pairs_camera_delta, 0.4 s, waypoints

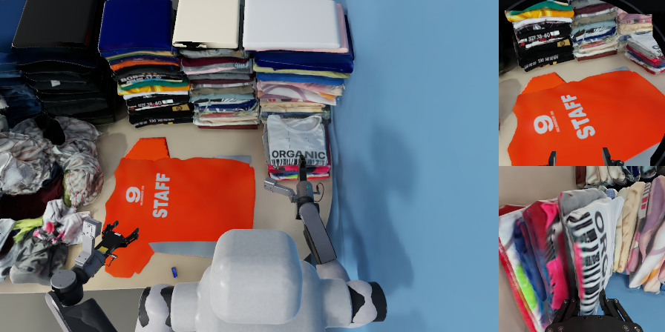R 202 -20 1266, 7 -66 75, 4 -75 -66, 25. L -418 209 1092, 28 -45 85, 94 31 -14, 70. Camera 1252, 1 -43 -90

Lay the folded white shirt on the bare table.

R: position x=+1 y=-1 z=-5 rotation rx=+12.1 ry=+1.1 rz=+0.0 grip=-25
